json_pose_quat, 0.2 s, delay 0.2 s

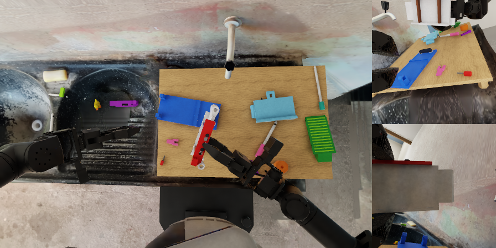R 317 10 201, 53 82 21, 29 5 -96, 88. L 352 232 146, 25 -84 -48, 20 53 -82, 18. Camera 281 -5 890, 12 9 -99, 1 -100 -9
{"right": {"position": [0.317, 0.010, 0.201], "rotation": [0.717, -0.619, 0.112, -0.299], "gripper": 0.088}, "left": {"position": [0.352, 0.232, 0.146], "rotation": [0.161, 0.027, 0.861, -0.482], "gripper": 0.018}}

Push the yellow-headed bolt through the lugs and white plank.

{"right": {"rotation": [0.717, -0.619, 0.112, -0.300], "gripper": 0.047}, "left": {"position": [0.352, 0.252, 0.133], "rotation": [0.161, 0.023, 0.875, -0.456]}}
